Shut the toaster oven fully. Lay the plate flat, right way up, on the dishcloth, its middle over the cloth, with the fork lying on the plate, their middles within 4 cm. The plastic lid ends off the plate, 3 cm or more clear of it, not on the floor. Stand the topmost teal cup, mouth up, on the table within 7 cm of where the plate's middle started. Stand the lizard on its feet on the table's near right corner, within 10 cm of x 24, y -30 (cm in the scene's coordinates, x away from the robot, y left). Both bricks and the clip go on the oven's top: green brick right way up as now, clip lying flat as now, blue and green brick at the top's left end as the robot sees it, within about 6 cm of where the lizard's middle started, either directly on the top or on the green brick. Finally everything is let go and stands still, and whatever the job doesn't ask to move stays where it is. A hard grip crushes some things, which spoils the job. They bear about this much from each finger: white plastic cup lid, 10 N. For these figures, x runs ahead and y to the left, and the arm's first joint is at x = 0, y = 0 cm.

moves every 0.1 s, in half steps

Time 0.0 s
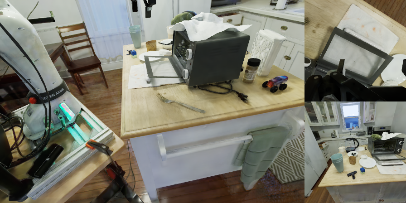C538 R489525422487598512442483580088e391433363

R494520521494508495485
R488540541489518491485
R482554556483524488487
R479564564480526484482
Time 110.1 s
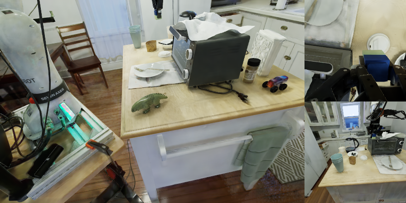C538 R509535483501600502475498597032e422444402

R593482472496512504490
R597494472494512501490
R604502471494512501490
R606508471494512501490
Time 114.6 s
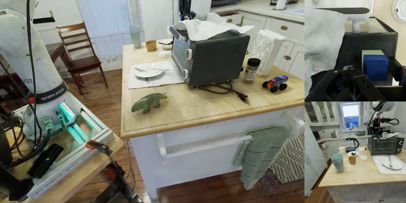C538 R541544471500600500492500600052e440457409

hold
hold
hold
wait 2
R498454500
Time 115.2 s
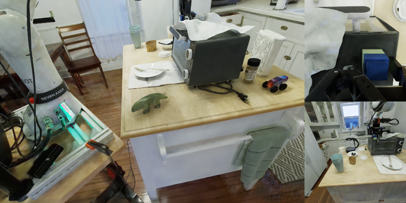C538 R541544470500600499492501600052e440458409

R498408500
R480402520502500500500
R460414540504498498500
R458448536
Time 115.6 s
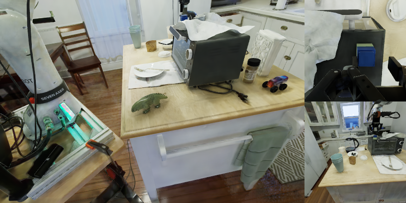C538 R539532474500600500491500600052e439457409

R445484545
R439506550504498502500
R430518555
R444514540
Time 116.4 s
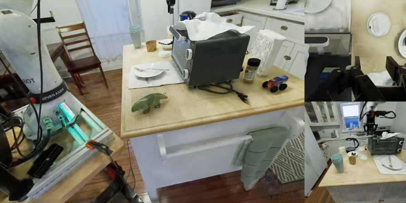C538 R524534490499600500490500599045e433455413

R441510546508498499500
R439510550510498499500
R432512557510498499500
R443510544510498499500
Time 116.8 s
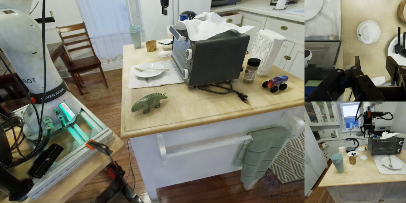C538 R516536498499600501488498599045e431455414

R439510548510498499500
R437510550510498499500
R430512557510498499500
R443508544508500499500
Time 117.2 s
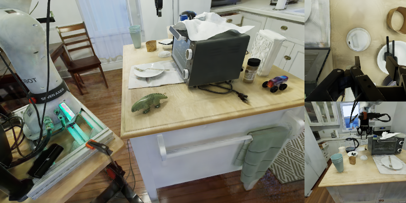C538 R508538506499600503487497599045e429455416

R441510548508500501495
R440510550510498501495
R433514559510498499495
R449514547510498499500
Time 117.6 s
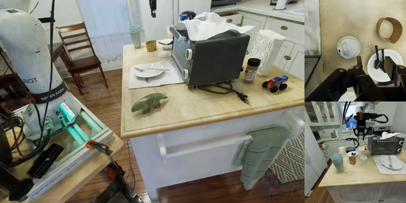C538 R501539513499600504487496599040e427455418

R444516553510500501500
R444518556510500501500
R437520566510500501500
R450518553508498501500
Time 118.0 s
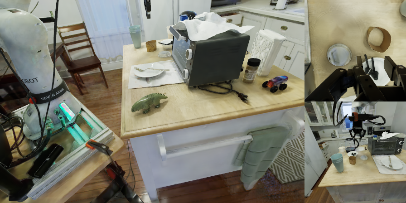C538 R492541521498600506486494599040e424456420

R448518557508498501500
R447518563510498501500
R442518572510500499500
R456514560510500501500
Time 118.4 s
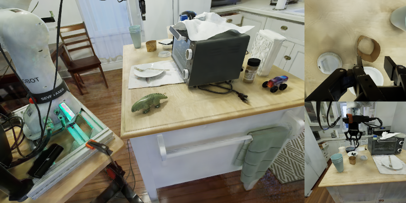C538 R483544528498600507485493599040e422457423

R453514563510500501494
R453514567510498501494
R448516573510498501500
R457514564510500501500
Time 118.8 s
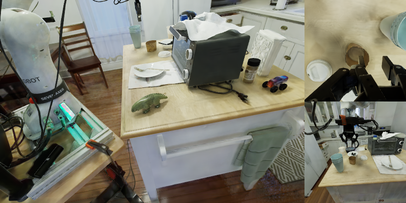C538 R476546536498600509484491598033e421459426

R460512560510500501500
R468510553508500501500
R473508547508500501500
R475506544508500501500
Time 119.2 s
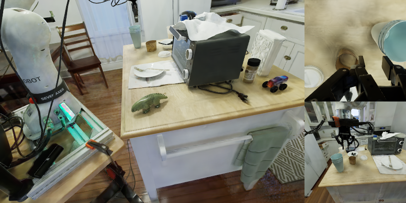C538 R471547542498600510483490598033e420462429

R478506540508500501500
R482506534508500501500
R485504533508500501500
R485504531508500501500
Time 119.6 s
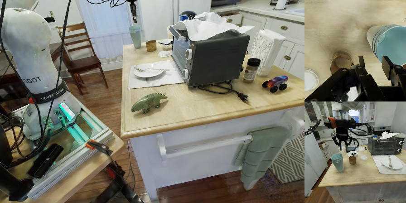C538 R468548545498599510483490598033e419463431

R485504531508500501500
R485504531508500501500
R489502525508500501500
R492502521506500501500
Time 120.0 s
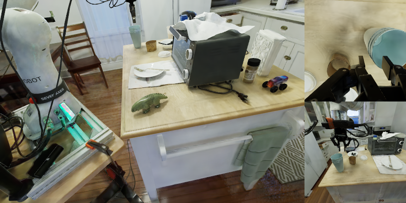C538 R466549547498599511483489598033e419464432

R496500518506500501500
R496500516506500501500
R497500514506500501500
R497500512506500501500
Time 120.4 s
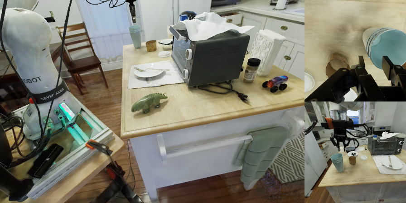C538 R466549548498599511483488598033e419464432

R497500512
R499502506
R500502502
hold
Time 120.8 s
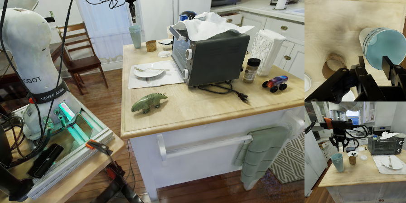C538 R466549549498599513483487598033e419464432

hold
hold
R496500498
R496500498
R496500498
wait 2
R498498498
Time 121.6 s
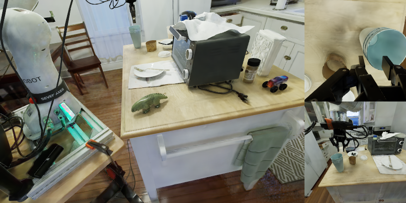C538 R466549549498599513483486598033e419465432

R498496498
R498496498
R498516500500500500495
R498532504500500500495
R497542506
R499536506
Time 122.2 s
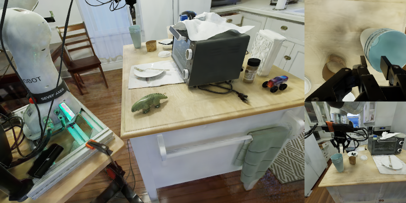C538 R466552549498599513483487598028e419465432

R499536508
R501532508
R499530508
R499528508
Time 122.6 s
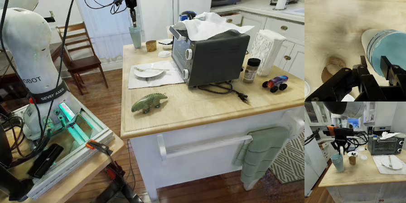C538 R466556549498599513483487598028e420466433

R499528508
R499526508
R501526508
R501522508
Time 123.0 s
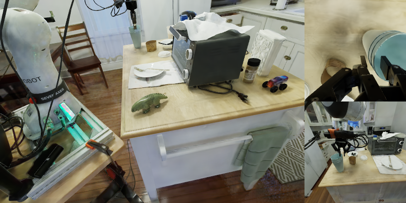C538 R466559549498599513483487598028e420466433

R501516508
R499512508
R499508508
R499508508
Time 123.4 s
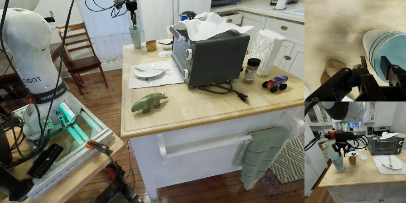C538 R466560549498599513483487598028e420467433

R499506508
R501506506
R503502506
R504500504
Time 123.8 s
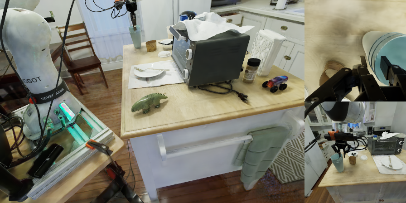C538 R465561549498599513483487598028e420467434

R504498504
R504498502
R504498502
hold
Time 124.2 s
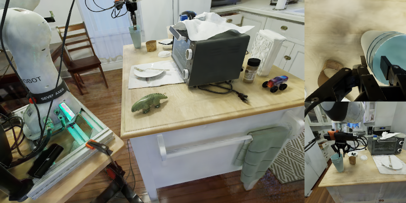C538 R466561550498599514483486598028e420468434

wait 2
R498500496
R498500496
R498500496
R498500496
R498500496
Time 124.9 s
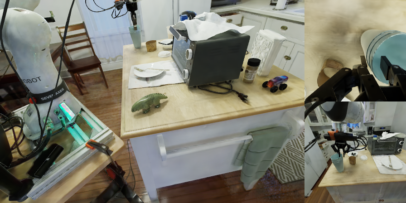C538 R466561550498599514483486598028e420468434

R498500496500500502472
R498500496500500502472
R498500496500500502474
R498498496498500500484
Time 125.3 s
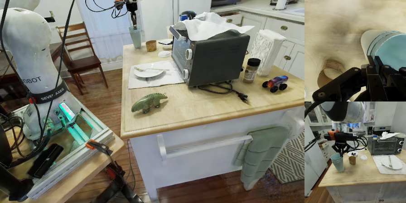C538 R466561550498599514483486598004e420468434

R500498498500500500494
hold
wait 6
R500486498
R500474498
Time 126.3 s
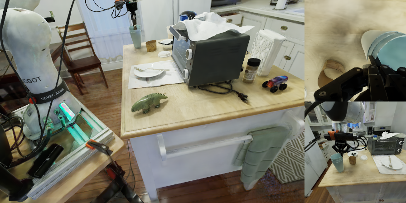C538 R466561550498599514483486598002e420468434

R500432498
R500396498
R500366498
R500354496
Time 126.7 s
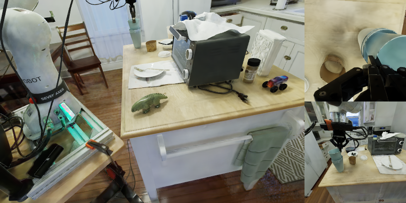C538 R466550550497599514482486597002e419465432

R500354496
R502360498
R504408500
R506452503
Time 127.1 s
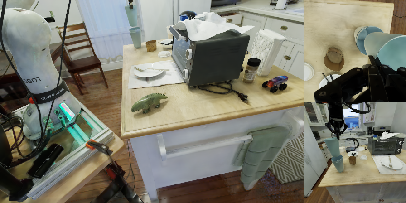C538 R465527549497599515481485597002e418462430

R506490505
R506508505496506500498
R508510505
R507508507
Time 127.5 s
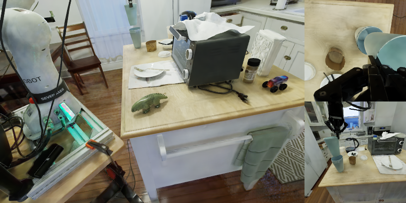C538 R465526549496599514482486597002e419462430

R507506509
R505504507
R506500503
R504498500
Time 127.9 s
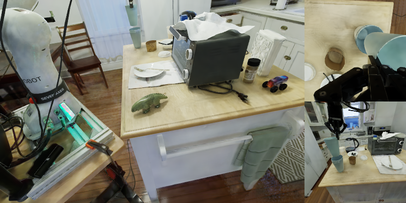C538 R466527550497599513484486598002e419464431

hold
hold
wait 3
R509502471
R522502444
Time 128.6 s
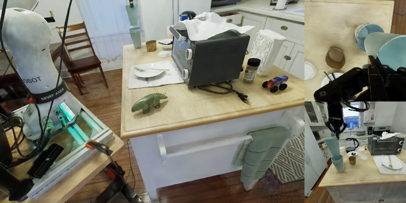C538 R467527549498599513484487598002e419463431

R531500419
R536498401
R535496393504496500498
R527498392506494501498
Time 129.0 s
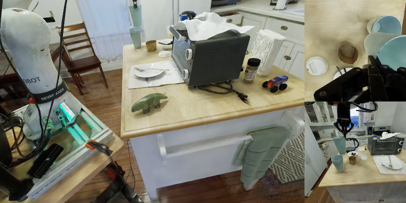C538 R474527538498599511485489598002e419457425

R521510394506494501498
R517520395506494501498
R514528401506496501498
R514538405506496503498
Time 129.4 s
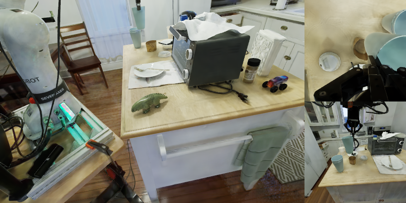C538 R480530525499599510485490598002e418450416

R514546409508496503498
R511550413508496503498
R511552413508496503498
R511552415508496503498
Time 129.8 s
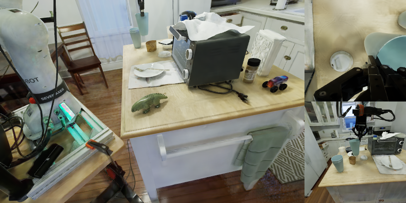C538 R484536515499600510485490598002e418447411

R511550417510496503498
R511550417510496501498
R511550415510496501498
R511548417510496501498
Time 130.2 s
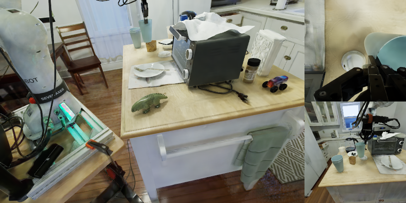C538 R490546502498600509484490598002e418445407

R511548417510498501498
R512550419510498501498
R510548423510498501498
R502532444510498501498
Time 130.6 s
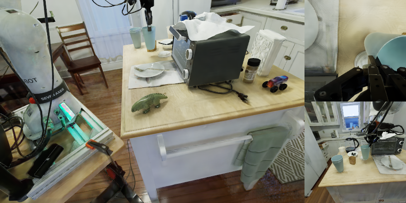C538 R494554491498600510484490598002e419444404

R496534461510498501498
R491534475510496501498
R488538483508496499498
R492538483508498499498
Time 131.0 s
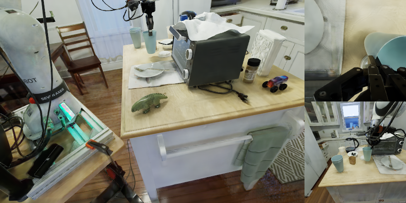C538 R494560487497599510484490598002e420444404

R495536487508498499498
R497532490508498501498
R499526492508498501498
R499522494508498499498
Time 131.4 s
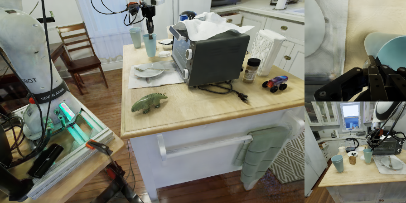C538 R494564486497599510484489598002e420444404

R498522496508498499498
R496522498508498499498
R494524497508498499498
R494518497508498499498
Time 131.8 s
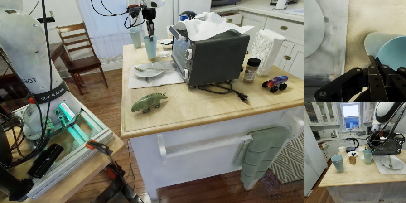C538 R494567485497599510483489598002e421445405

R494512499508498501498
R494506499508500501498
R496504500508500499498
R496502500506498499498
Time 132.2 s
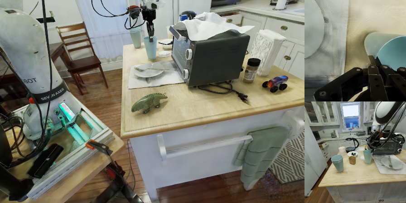C538 R494567485497599511484489598002e421445406

R496502500506498499498
R494502497
R494500497
R494498497
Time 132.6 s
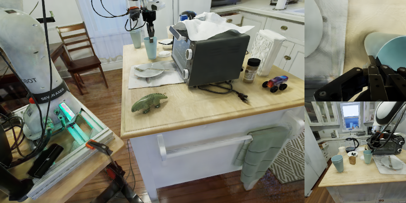C538 R494569486498599513483487598002e421445406

R494494497
R494492499
R496492500
R498496500
